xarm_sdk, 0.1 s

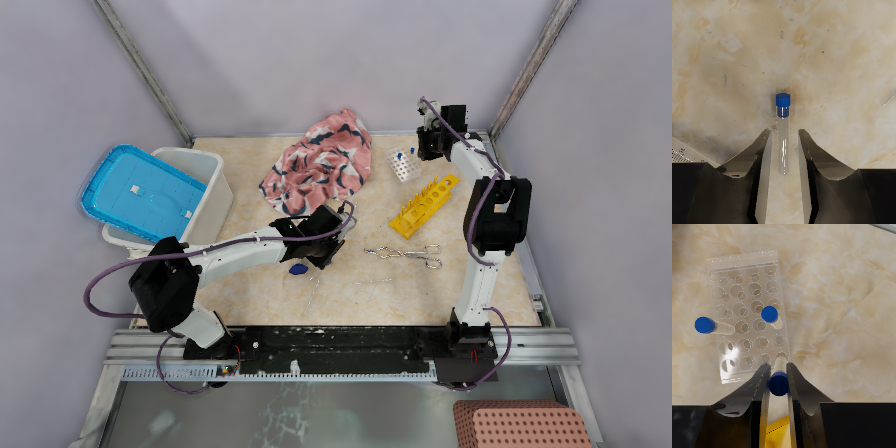R 566 -278 111, 70 22 -68, 31 -95 2, 11. L 226 32 58, 31 -34 -89, -71 -70 1, 20. Camera -107 -23 859, 48 3 -87, 0 -100 -3
right.set_servo_cartesian([565.6, -278.1, 111.2, 178.4, -47.4, 19.3])
right.set_gripper_position(107)
left.set_servo_cartesian([226.2, 32.3, 58.3, 179.1, -27.4, -45.0])
left.set_gripper_position(186)

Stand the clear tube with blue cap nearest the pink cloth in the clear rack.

right.set_servo_cartesian([568.1, -275.3, 85.4, 179.5, -45.0, 18.6])
right.set_gripper_position(0)
left.set_servo_cartesian([222.7, 36.9, 38.5, 179.6, -24.0, -44.7])
left.set_gripper_position(187)
